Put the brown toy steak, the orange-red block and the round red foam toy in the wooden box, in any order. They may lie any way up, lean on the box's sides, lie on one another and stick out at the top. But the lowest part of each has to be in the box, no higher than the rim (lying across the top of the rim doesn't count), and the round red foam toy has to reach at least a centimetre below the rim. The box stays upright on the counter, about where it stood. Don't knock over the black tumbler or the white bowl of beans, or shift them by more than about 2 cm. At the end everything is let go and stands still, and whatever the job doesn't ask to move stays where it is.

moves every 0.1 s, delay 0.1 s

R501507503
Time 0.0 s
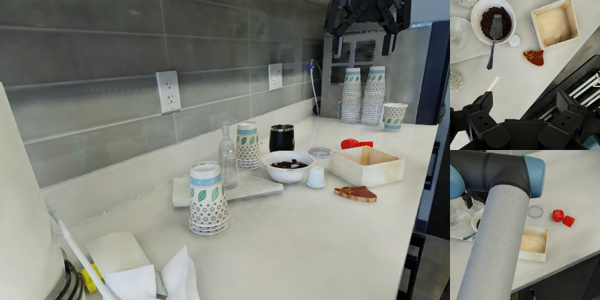C519 R568500385498600503600502494085

R502526511500496500500
R506553519499492499500
R510578523499489499500
R514595519498487499500
R517602511498486499500
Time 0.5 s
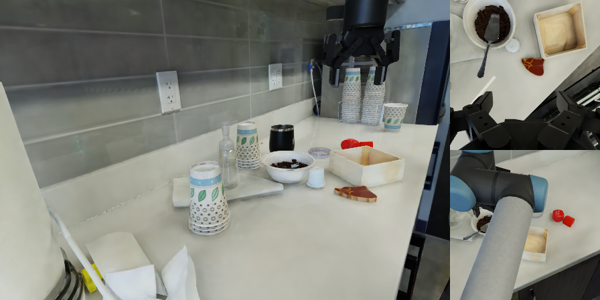C519 R571523393499600503600501505085

R519600500498486499500
R518589492498488499500
R515571487498490499500
R510546488498493499500
R506522492499497500500
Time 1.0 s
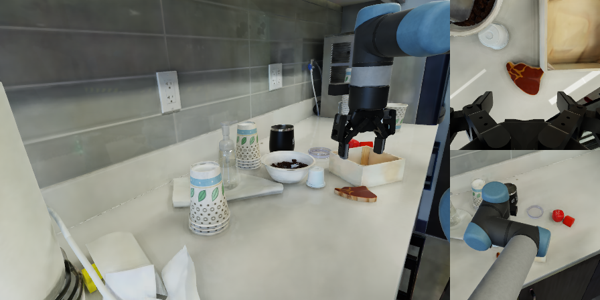C519 R578559391500600501597500524085

R502508496
R501503497
R500503497
R501503497
R500503497
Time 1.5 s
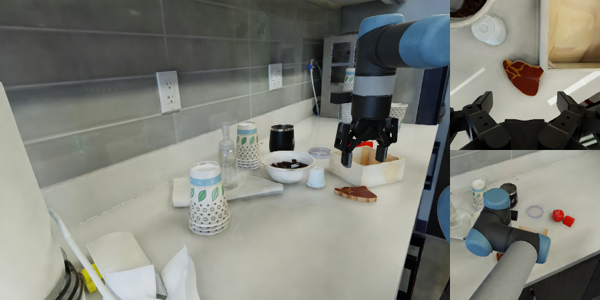C519 R578560390499600501597500524085

R500502498
hold
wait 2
R500507499
R500513500
R500517500
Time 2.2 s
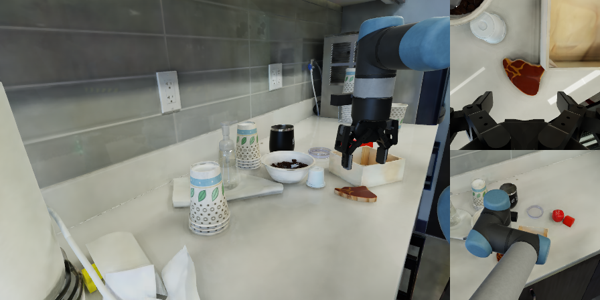C519 R578563390499600500597501524085

R500516500
R500516500
R500513500
R499514501
R499514500
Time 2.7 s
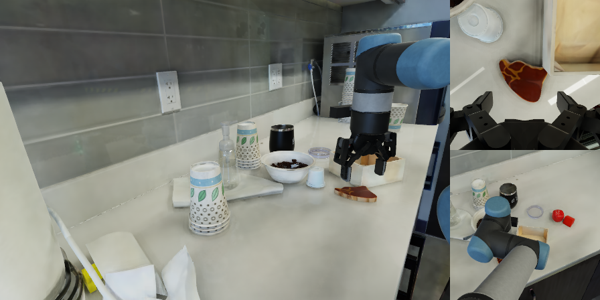C519 R578569390499600500597501524085

R499517500
R500517500
R500517500
R500513500
R499513500
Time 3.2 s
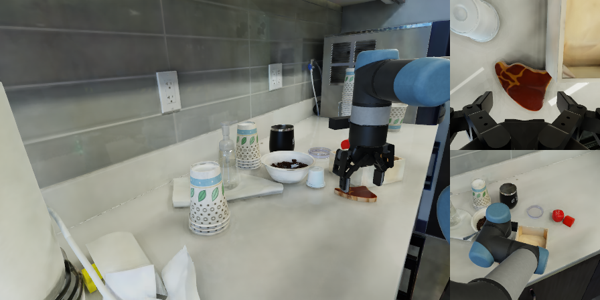C519 R578576390499600500597501524085

R499514501
R500511500500500500486
R500504500500500500486
R500498500500500500482
R500496501500500500494
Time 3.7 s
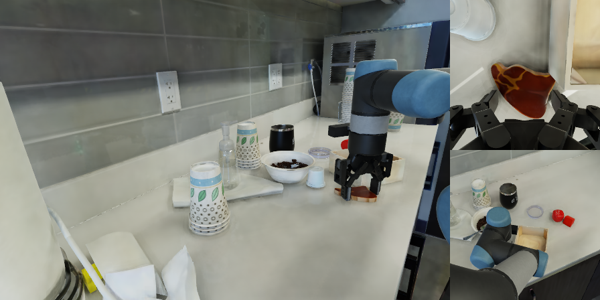C519 R578580390499600500597501524070

R500495502500500500489
R500495502501500500494
R500490502501500500460
R500485502501500500460
R500481503500500500460
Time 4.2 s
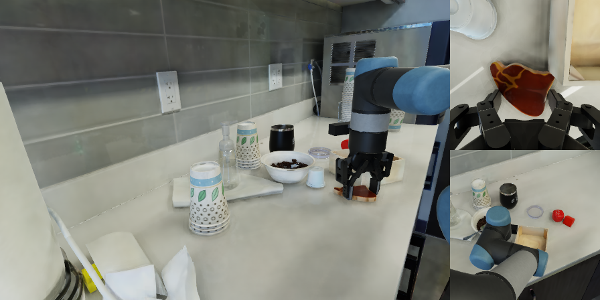C519 R578577389500600499597501524063

R500481503501500500460
R499480503
R500480503
R500483503
R500484503
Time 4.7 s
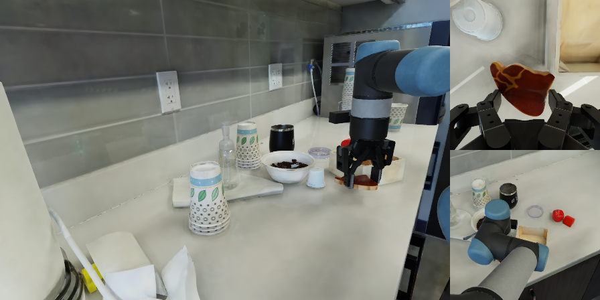C519 R578570389500600499597501524063

R499483503
R499480503
R500480503
R500480503
R500480503
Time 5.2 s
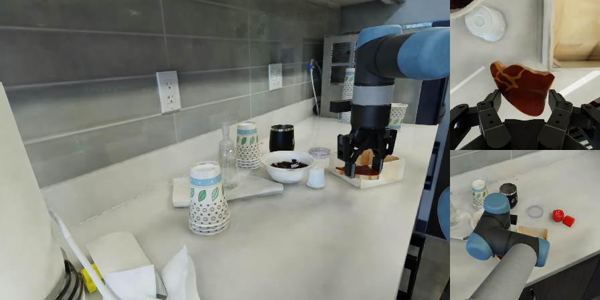C519 R578563389500600499597501524063

R500483503
R500489502
R500495502
R500497502
R500497503
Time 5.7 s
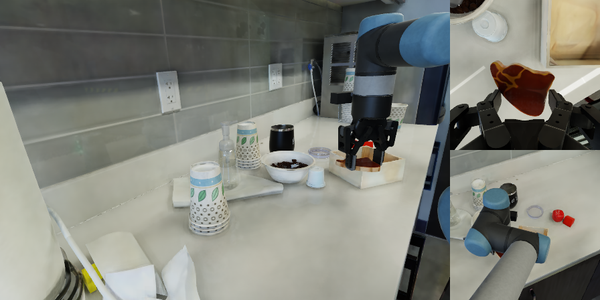C519 R578560389500600500597501524063

R500497502
R500498502
R500499501
R500499501
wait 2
R503499507500505500490
R510498524500516500490
R522497545500530500490
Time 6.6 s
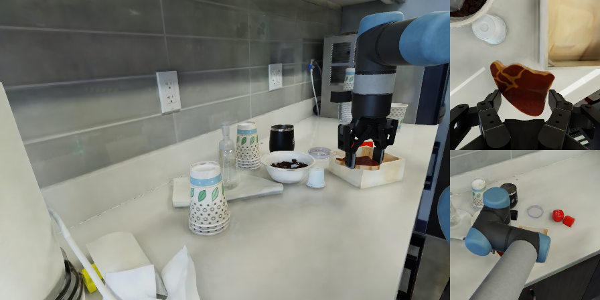C519 R579559392500600500598500518062

R533498561500541500490
R541500565500545500490
R540503557500541500490
R530504539500528500490
R515503518499513500490
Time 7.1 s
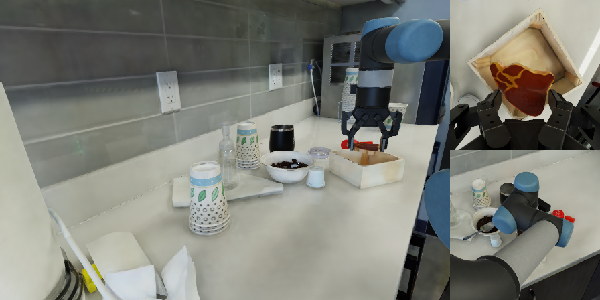C519 R594559417500600501591500459062

R504501505499503500490
hold
hold
hold
R500506500
R500512500
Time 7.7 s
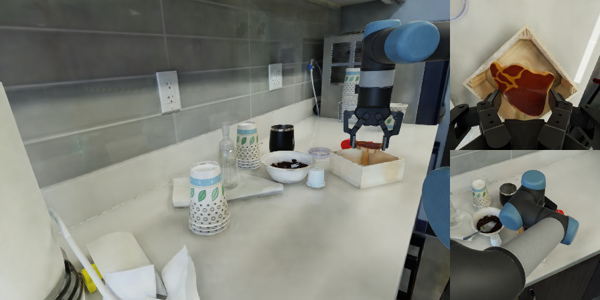C519 R595559418500600500590500456062

R500517500
R500518499
R500518499
R500518498
R500518498
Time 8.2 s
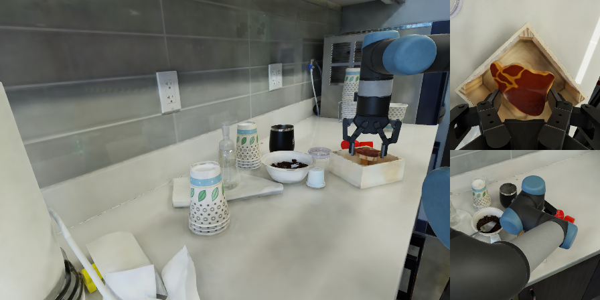C519 R596566419500600500590500456062

R499519497
R499519498
R499518498
R500511497500500500514
R500505497500500500513
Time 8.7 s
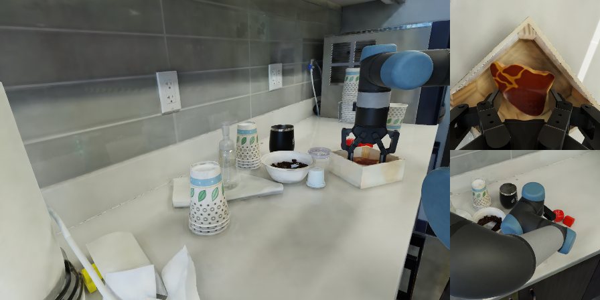C519 R595573419500600500590500456062

R500501497500500500513
R500500498499500500507
R500494498
R500488498
R500483499
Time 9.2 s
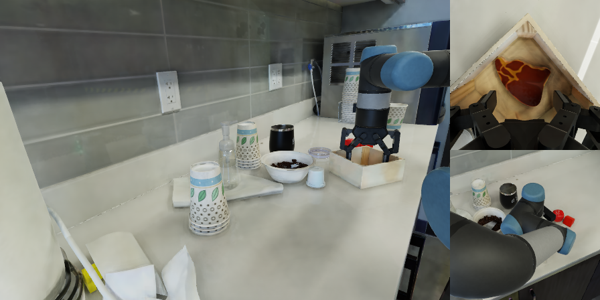C519 R596571419500600500590500456075

R500482500
R500482500
R500488500
R500488500501500500508
R500486500501500500508
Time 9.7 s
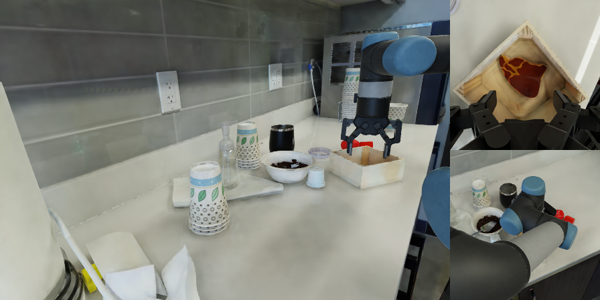C519 R595565418500600500590500456076

R500486500501500500507
R500492500
R500497500
hold
hold
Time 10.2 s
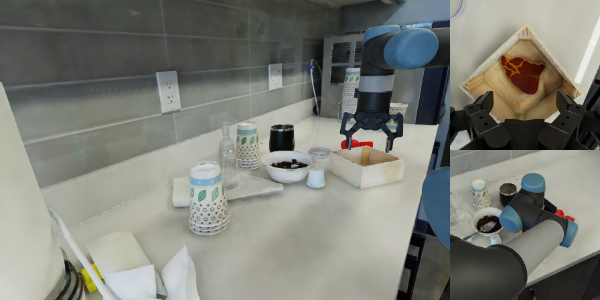C519 R595562418500600500590500456083

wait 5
R501499507500502500500
R505496527500507500500
R511493553499514500500
R517493577499520500500
R521496589499523500500
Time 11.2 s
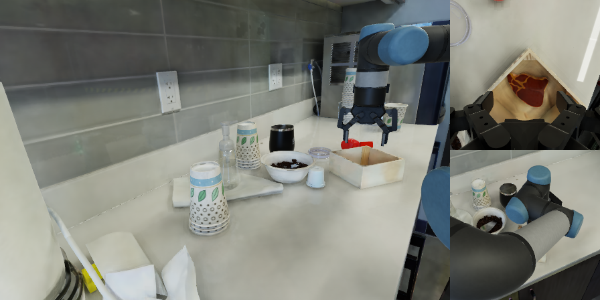C519 R599559434500600500583500444083

R523502592500524500500
R523508584500522500500
R520512569499518500500
R514511544499512500500
R507507520499506500500
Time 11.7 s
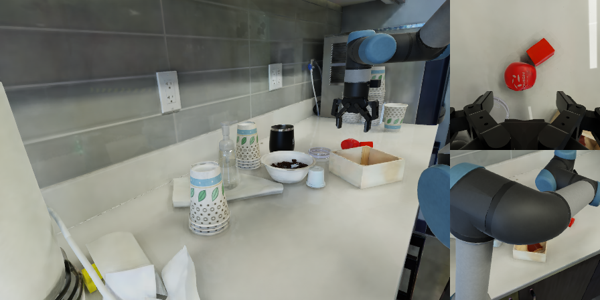C519 R608560469500600500562500422083

R502504504
R500503500
R500504499
R500504499
R500503499
R500502499
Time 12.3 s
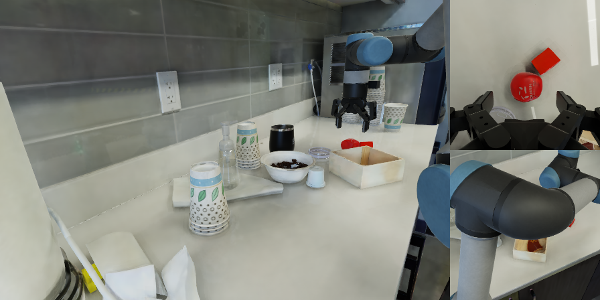C519 R608561470500600500561500420083

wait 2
R499507498500502500500
R499512497500505500500
R499517496500507500500
R499515497500506500500
R499516498500503500500
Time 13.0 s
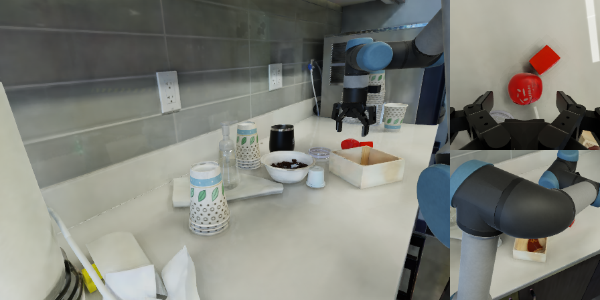C519 R608566469500600500555500417083

R499516499
R499518499
R499517499
R499517499
R499517499
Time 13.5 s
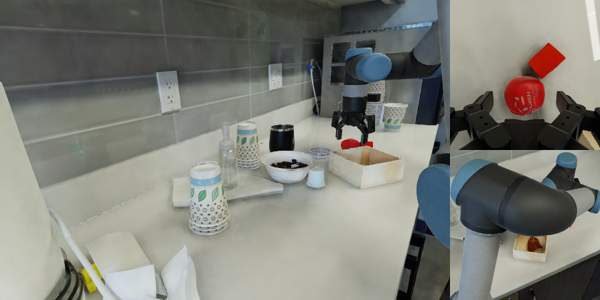C519 R608573469500600500554500416083

R499514499
R500508499500500500482
R500502499500500500482
R499499499500500500477
R499497500500500500493
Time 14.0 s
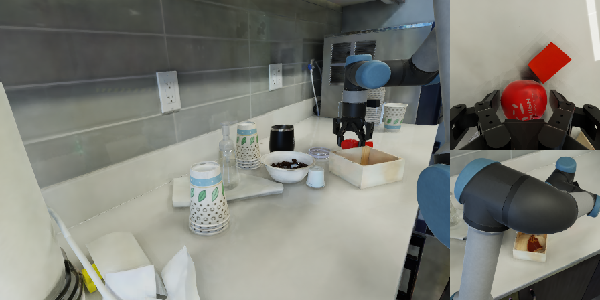C519 R608576469500600500554500416065

R499496500500500500488
R500495500500500500494
R500489501500500500460
R500483501500500500460
R500478502501500500460
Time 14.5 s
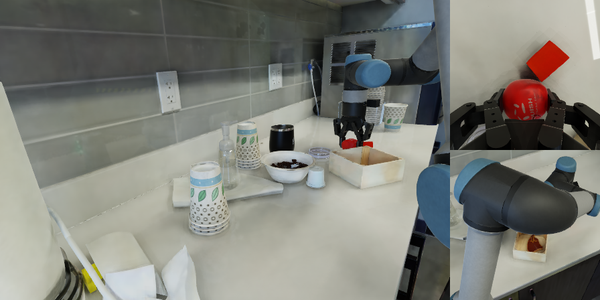C519 R608575468500600499554499416045

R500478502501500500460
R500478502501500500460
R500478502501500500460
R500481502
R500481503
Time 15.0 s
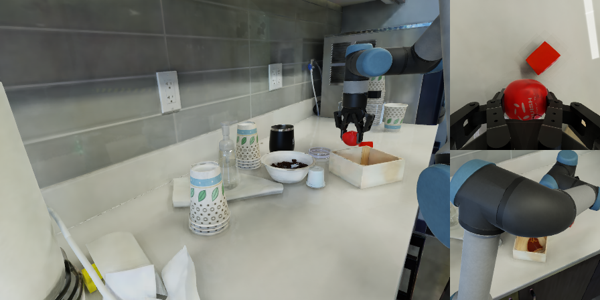C519 R608567468500600499554499416045

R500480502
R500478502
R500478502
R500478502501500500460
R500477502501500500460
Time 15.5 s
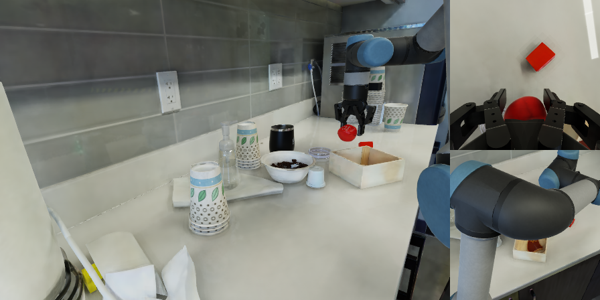C519 R608561468500600499554499416039

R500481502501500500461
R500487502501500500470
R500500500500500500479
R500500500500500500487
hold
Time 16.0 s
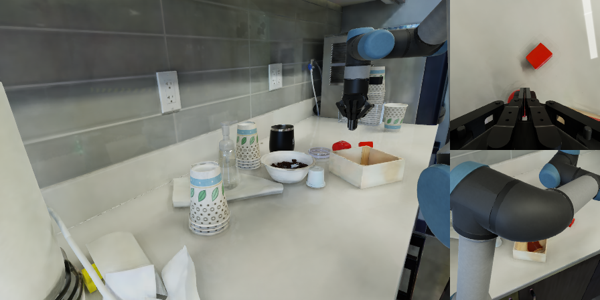C519 R608558468500600498554499416001

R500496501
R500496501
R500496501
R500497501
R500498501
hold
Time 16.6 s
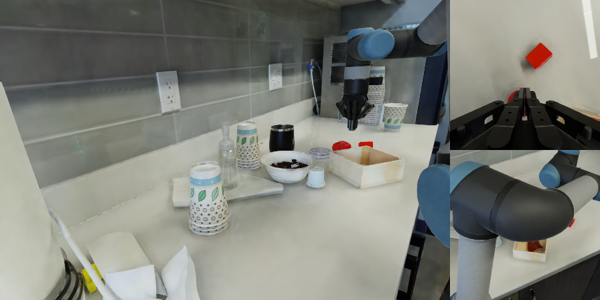C519 R608557468500600499554499416001

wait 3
R496501498501504500540
R492503496502507500540
R490504495502509500540
R490504495501508500540
R491504495500508500540
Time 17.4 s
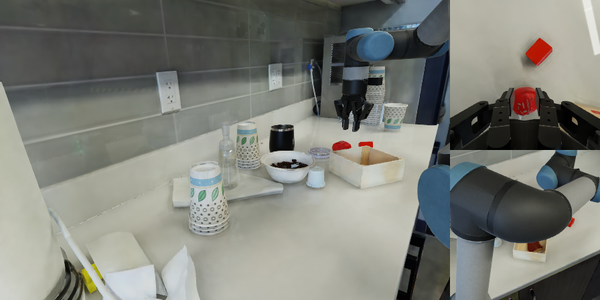C519 R606558468500600501546501411042

R491504495499507500540
R492505496499506500529
R492505496500505500516
R493505496500505500500
R493505495500505500500
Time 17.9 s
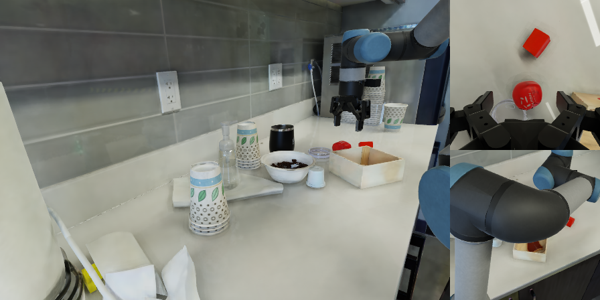C519 R603559466500600501537501407084

R494504496499504500500
R494504496499504500500
R495504496499503500500
R496504497
R496504497500502500500
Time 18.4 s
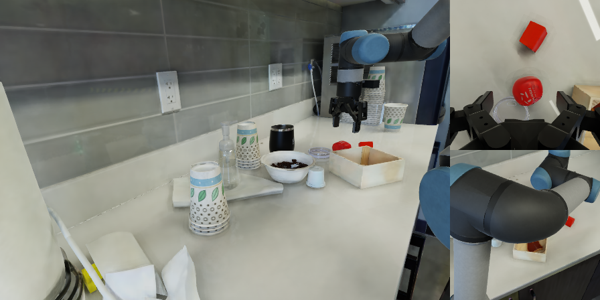C519 R601559466500600501531501405084

R496504497500502500500
R496504497500503500500
R496504497
R496504497499502500500
R496504496499502500500
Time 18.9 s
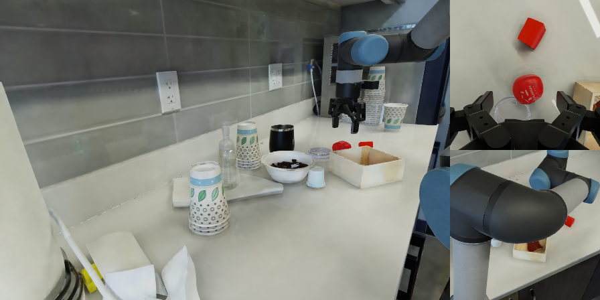C519 R600560465500600501528501404084

R496504496
R497504497499502500500
R497503497500502500500
R497504497500503500500
R496504497
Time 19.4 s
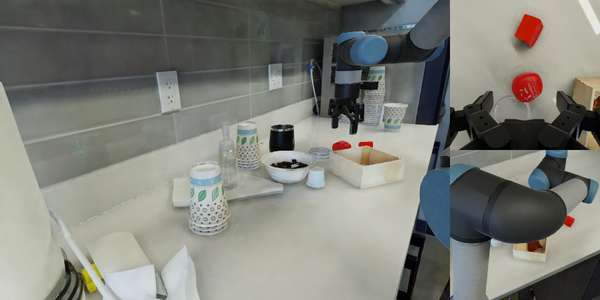C519 R599560465500600501524501403084

R496504497499502500500
R497504497
R498504498
R498503499
R498503499
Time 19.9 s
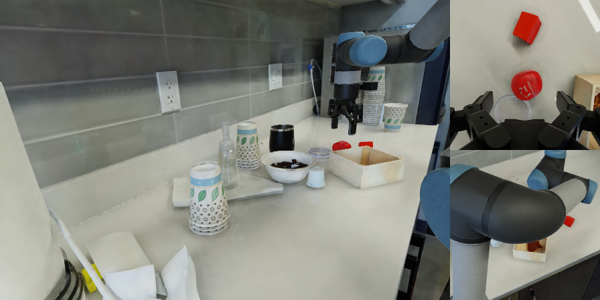C519 R598560464500600501522501402084

R499503499
R500502499
hold
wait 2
R500504499500506500500
R500507499500511500500
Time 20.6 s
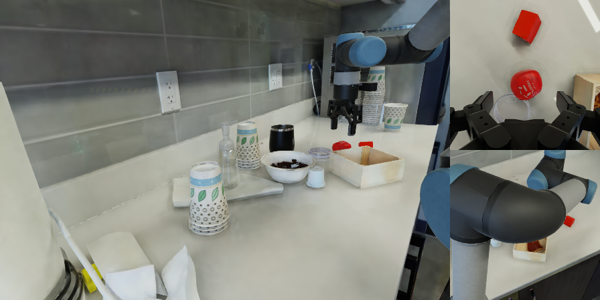C519 R598561464500600501521501402084

R500510499500516500500
R500510499500516500500
R500510499500516500500
R500510499500515500500
R500512500500510500500
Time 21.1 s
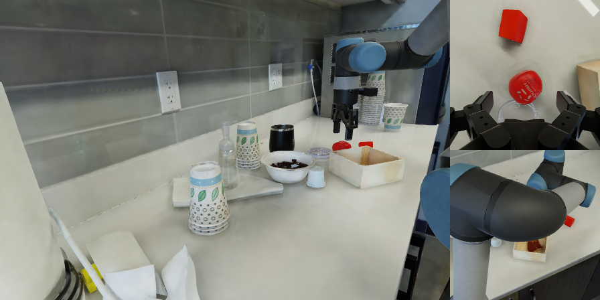C519 R598565464500600501497501400084

R500515500500504500500
R499517500
R499518500
R500518500
R500517500
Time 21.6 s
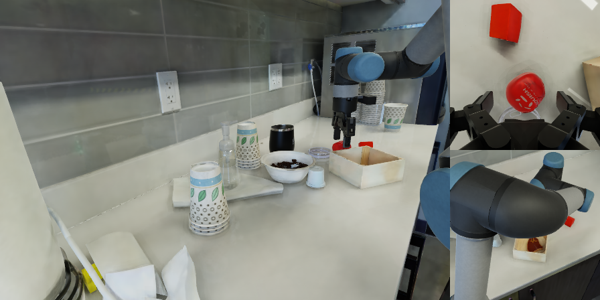C519 R598572464500600501493501400084

R500514499
R500507500500501500482
R501502500500501500482
R501498500500500500477
R500497500500500500493
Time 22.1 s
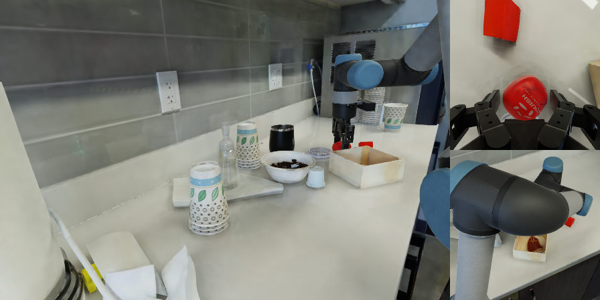C519 R598576464500600501493501400065

R500496500500500500488
R501495501500500500494
R501488502501500500460
R501483502501500500460
R501478502501500500460
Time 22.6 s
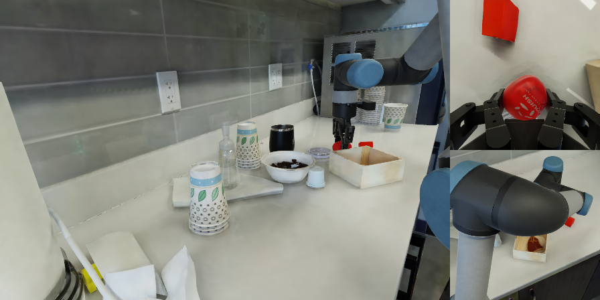C519 R597574463500600500493500400044

R501478502501500500460
R501478503501500500460
R501478503501500500460
R501482503
R501481503
